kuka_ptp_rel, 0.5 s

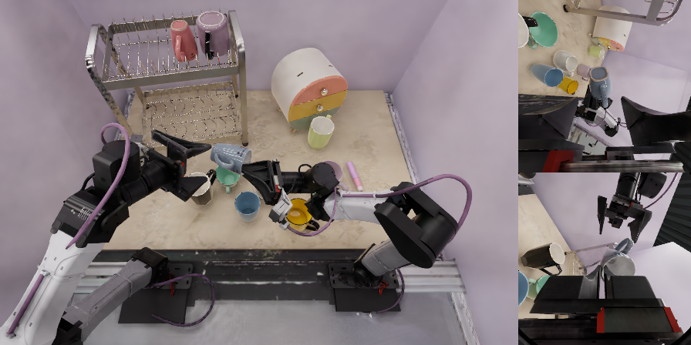R joints 42 90 32 76 -52 -67, 218 50 268, -9 98 19, 15 -18 97, 6. L joints -25 43 61 -44 9 -90, 206 140 329, 73 -51 -45, 41 -20 89, 89. Camera -114 10 858, 49 -1 -87, 0 -100 1

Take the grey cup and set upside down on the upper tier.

R: PTP_REL {A1 0.02, A2 -0.20, A3 -0.03, A4 -0.01, A5 0.17, A6 -0.11}
R: GRIP(0.0)
L: PTP_REL {A1 -2.24, A2 12.88, A3 14.24, A4 -13.06, A5 -3.80, A6 -3.87}
L: GRIP(89.0)
